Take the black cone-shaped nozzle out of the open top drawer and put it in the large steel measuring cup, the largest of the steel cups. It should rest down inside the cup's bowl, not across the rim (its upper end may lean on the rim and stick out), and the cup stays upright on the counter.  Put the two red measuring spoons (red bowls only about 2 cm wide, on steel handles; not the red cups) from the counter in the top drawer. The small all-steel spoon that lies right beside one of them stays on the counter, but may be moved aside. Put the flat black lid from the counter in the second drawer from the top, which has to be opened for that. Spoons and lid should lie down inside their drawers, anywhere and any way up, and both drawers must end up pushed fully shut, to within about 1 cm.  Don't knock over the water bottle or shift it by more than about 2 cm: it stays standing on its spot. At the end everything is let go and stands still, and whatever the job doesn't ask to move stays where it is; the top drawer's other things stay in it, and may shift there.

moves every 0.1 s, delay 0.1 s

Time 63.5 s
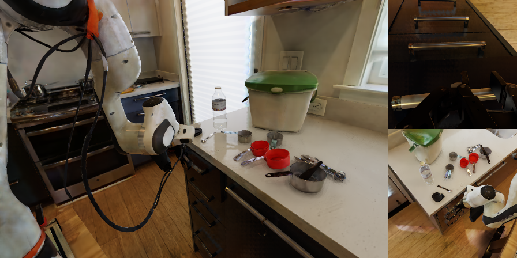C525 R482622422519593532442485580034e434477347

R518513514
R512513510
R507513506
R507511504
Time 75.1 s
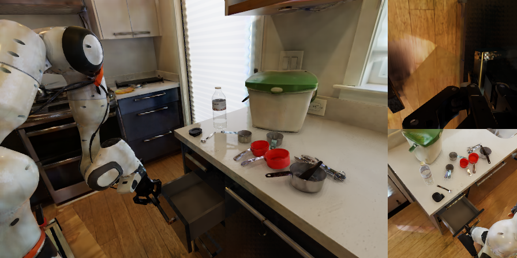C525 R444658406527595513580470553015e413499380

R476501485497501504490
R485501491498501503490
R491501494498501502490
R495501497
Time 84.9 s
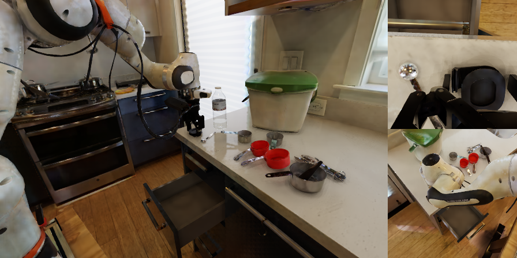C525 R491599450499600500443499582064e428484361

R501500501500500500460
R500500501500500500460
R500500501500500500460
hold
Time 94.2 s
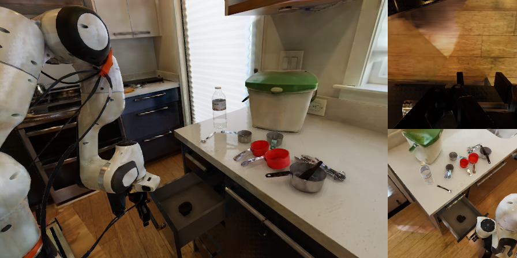C525 R436662388499600494446505584045e426493372

hold
R503499502500500499500
R506499504501500498500
R514500509502499497500
R520500512503499496500
R531501518505499493500
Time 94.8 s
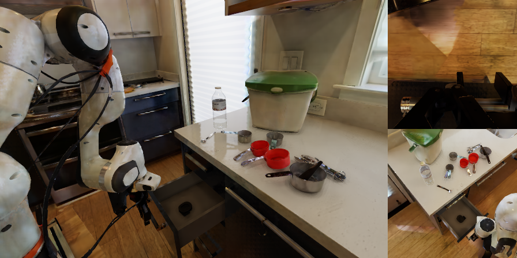C525 R437662389500600495446504584045e426493372

R539502522506500492500
R554502532508500489500
R565502539510500487500
R572502543512500485500
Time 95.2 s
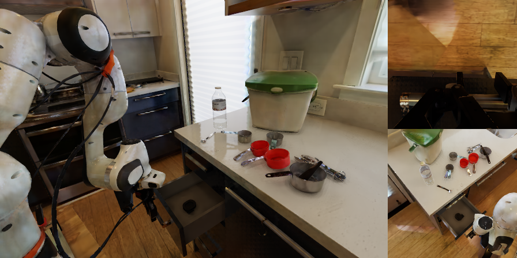C525 R446662395505600499445504584045e426495374

R575502545512500484500
R576502546512500484500
R574503546512499484500
R570503543511499485500
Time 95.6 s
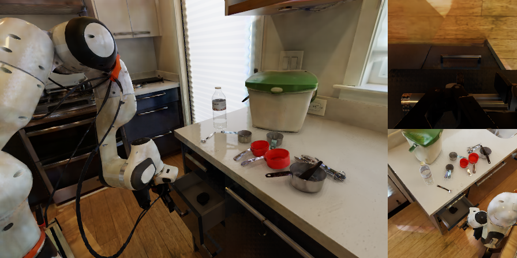C525 R464662407517598509446502584045e428501377

R566503541511499485500
R558502536510499487500
R552502533509499488500
R544501528507499491500
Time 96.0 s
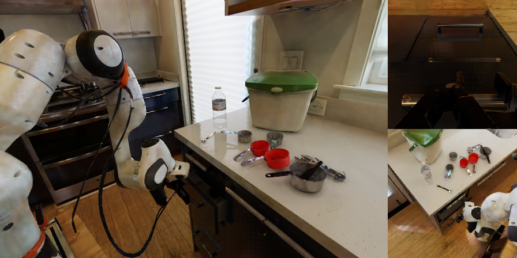C525 R479663416527595517446500584045e430507380

R538501525505499493500
R530500520504499495500
R525499517503499496500
R518498512502498497500
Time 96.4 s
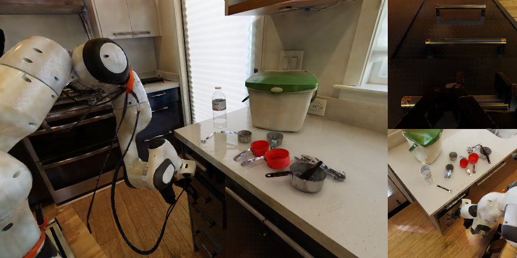C525 R486664420530593519447500585045e431511381

R513498509502498497500
R510498507
R508498506
R508498506
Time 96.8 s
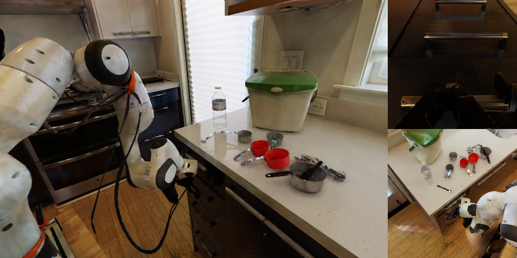C525 R488664422531593520446500584045e432512381

R508498506
R508498506
R507498505
R505498504
R503498503
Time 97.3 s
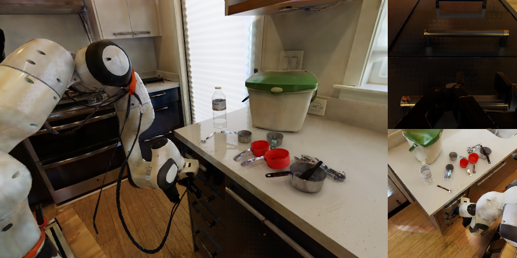C525 R489664423531593521445500584045e432512381

R503498503
R491493495499500502515
R480489488498501504515
R466483480496501506531
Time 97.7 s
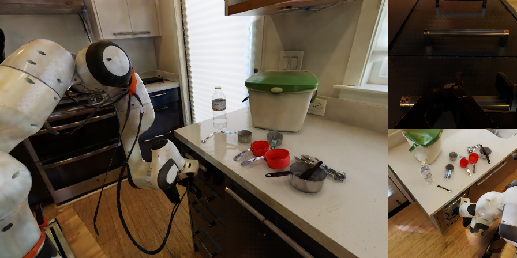C525 R489664422532593521445500583058e432511381

R451478471495501509522
R446478468494501510528
R446481467494501510520
R456485473494501509510
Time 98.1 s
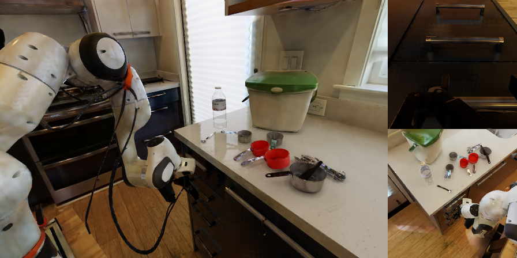C525 R482660418528594519445499583087e431507379

R465490479495501507500
R473493484496501506500
R476496486496501505500
R477498487496501505500
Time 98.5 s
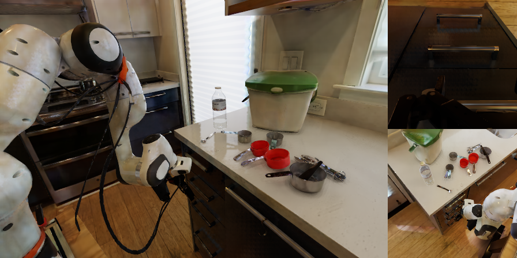C525 R479658416526595518445499583088e429502377

R478498487496501505500
R481497490497501504500
R487496493499501503500
R494496496
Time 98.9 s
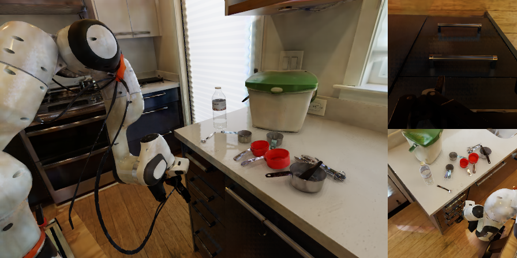C525 R474657413523596515445500584088e429500376

R498498498
hold
R503502501
R503503501
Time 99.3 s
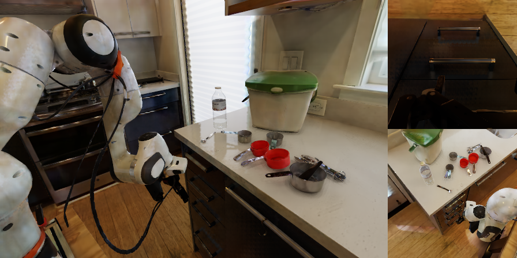C525 R473656412522596515446500584088e428499375

R503503501
R503503502
R502503502
R502503503
R501502503
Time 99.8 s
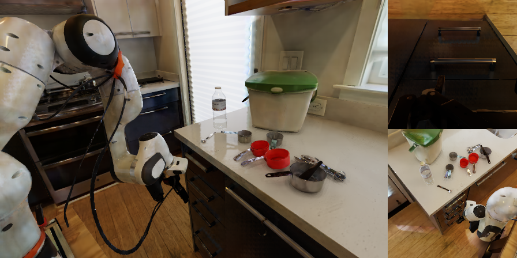C525 R474656412522596515446499584088e429499375

R501503503
R501503502
R501503501
R501502500
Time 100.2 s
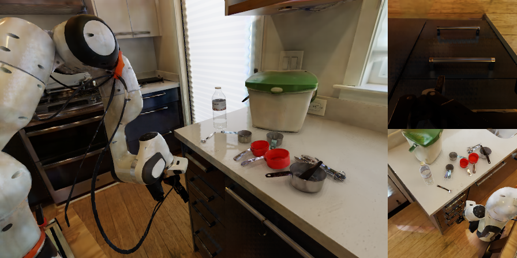C525 R474657413522596515446499584088e429499375

hold
hold
hold
hold
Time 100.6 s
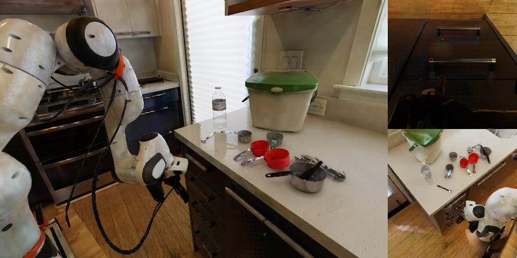C525 R474657413522596515446499584088e429499375

hold
hold
hold
hold
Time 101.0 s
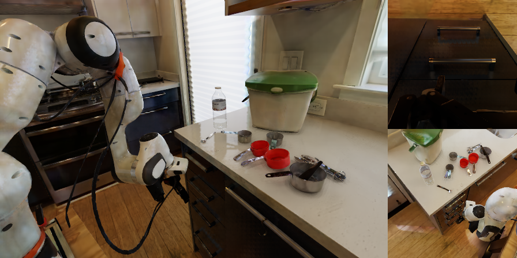C525 R474657413522596515446499584088e429499375

hold
hold
hold
hold
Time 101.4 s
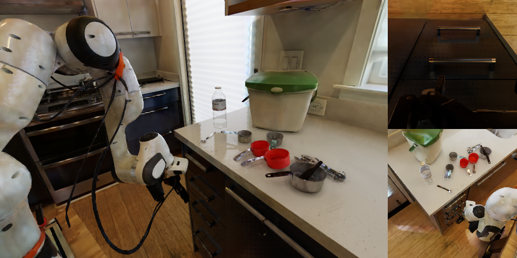C525 R474657413522596515446499584088e429499375

hold
hold
hold
hold
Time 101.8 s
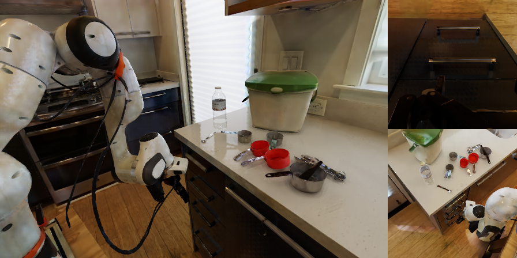C525 R474657413522596515446499584088e429499375

done
